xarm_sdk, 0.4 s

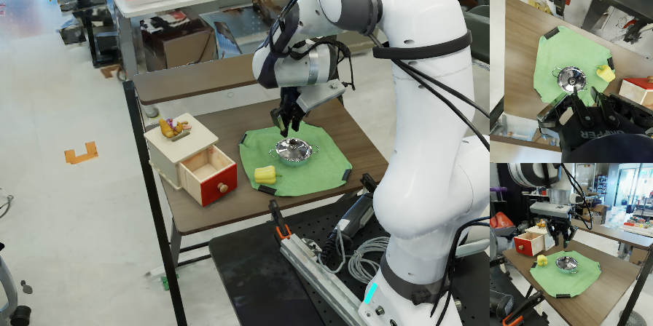R 553 19 123, 2 3 -100, -35 93 2, 38. Camera -466 493 1044, 69 -23 -68, -32 -95 0
arm.set_servo_cartesian([553.2, 18.8, 123.0, 178.9, 1.9, -159.2])
arm.set_gripper_position(367)

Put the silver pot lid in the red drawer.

arm.set_servo_cartesian([565.3, 3.6, 110.4, 179.9, -0.2, -158.6])
arm.set_gripper_position(369)
